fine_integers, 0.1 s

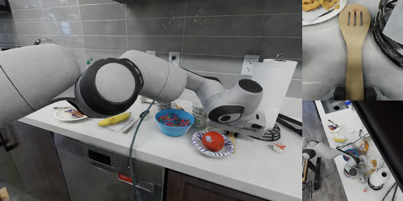R 804 -287 13, 42 11 -90, 26 -97 0, 23. Camera 137 -371 400, 72 58 -38, 64 -77 1
80385,-28749,1278,-29787,-3901,-6858,2341

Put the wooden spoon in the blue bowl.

80443,-28663,1568,-29766,-4023,-6866,1505
